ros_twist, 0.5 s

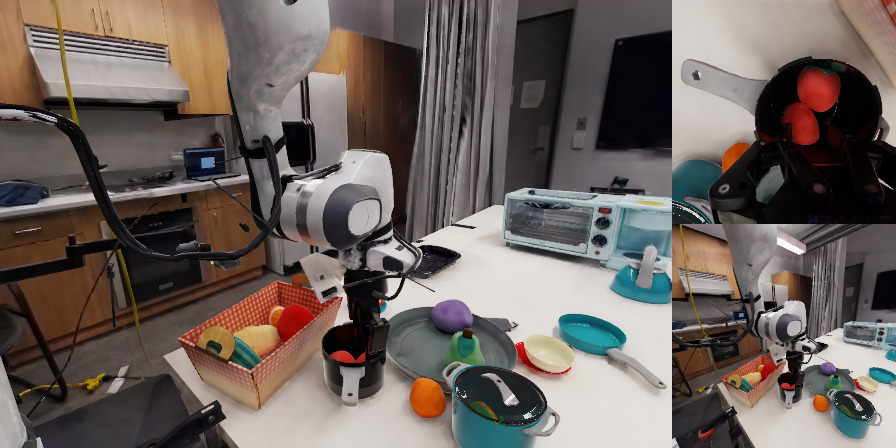R 472 52 60, 0 0 -100, 39 92 0, 47. Camera 117 -318 433, 60 75 -26, 78 -63 -3

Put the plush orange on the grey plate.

twist: {linear: {x: -0.031, y: 0.008, z: 0.082}, angular: {x: 0.02, y: -0.02, z: -0.01}}
gripper: {position: 0.047}
